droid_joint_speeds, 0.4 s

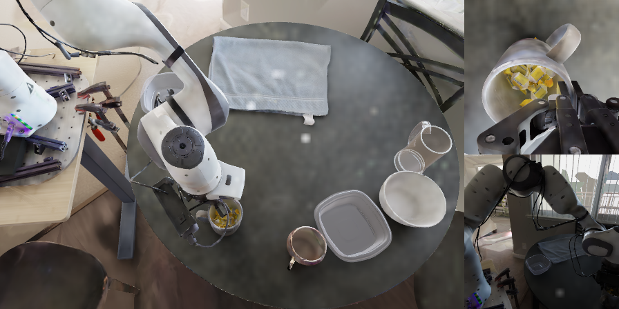R joints -9 41 -25 -105 37 141 -87, 560 -340 94, 12 4 -99, -50 86 -2, 9. Camera 586 -590 849, 3 45 -89, 100 -7 0

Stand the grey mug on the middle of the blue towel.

[0.10, -0.15, -0.06, -0.07, -0.08, -0.07, 0.07, 1.00]
